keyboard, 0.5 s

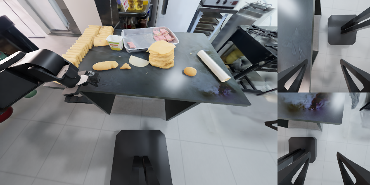R 529 310 42, 0 93 37, 100 1 0, 71. L -213 315 177, 26 96 0, -1 0 -100, 90. Base. Camera 395, 0 87 50, 100 0 0

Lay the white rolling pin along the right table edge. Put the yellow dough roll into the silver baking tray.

L> x1 B 24 -5 0.8
